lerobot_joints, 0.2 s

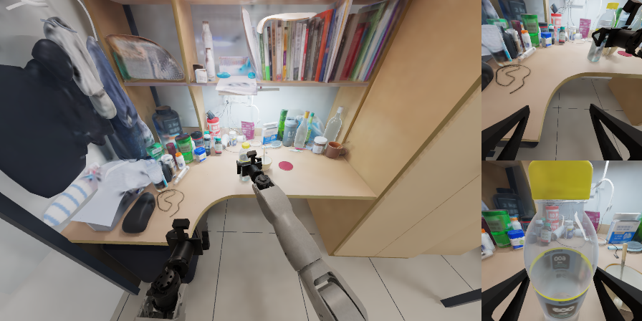R joints -27 1 22 73 -9 -13 -2, 820 37 129, 94 35 -7, 35 -94 0, 89. L joints -28 5 2 -135 9 35 -3, 453 233 103, 95 -2 -32, 0 -100 4, 89. Torso joints -415. Base. Camera 155 59 642, 79 0 -61, 0 -100 0
{"right_j1.pos": -26.9, "right_j2.pos": 0.6, "right_j3.pos": 22.4, "right_j4.pos": 73.3, "right_j5.pos": -9.5, "right_j6.pos": -12.7, "right_j7.pos": -1.6, "right_grip.pos": 99, "left_j1.pos": -28.0, "left_j2.pos": 4.8, "left_j3.pos": 1.6, "left_j4.pos": -134.6, "left_j5.pos": 8.6, "left_j6.pos": 34.9, "left_j7.pos": -3.2, "left_grip.pos": 99, "t1.pos": -415.0, "forward.pos": 0.0, "left.pos": 0.0, "turn_left.pos": 0.0}

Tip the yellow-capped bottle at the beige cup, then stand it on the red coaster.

{"right_j1.pos": -27.2, "right_j2.pos": 0.6, "right_j3.pos": 22.4, "right_j4.pos": 73.0, "right_j5.pos": -9.5, "right_j6.pos": -12.7, "right_j7.pos": -1.6, "right_grip.pos": 92, "left_j1.pos": -28.0, "left_j2.pos": 4.8, "left_j3.pos": 1.6, "left_j4.pos": -134.6, "left_j5.pos": 8.6, "left_j6.pos": 34.9, "left_j7.pos": -3.2, "left_grip.pos": 99, "t1.pos": -415.0, "forward.pos": 0.0, "left.pos": 0.0, "turn_left.pos": 0.0}
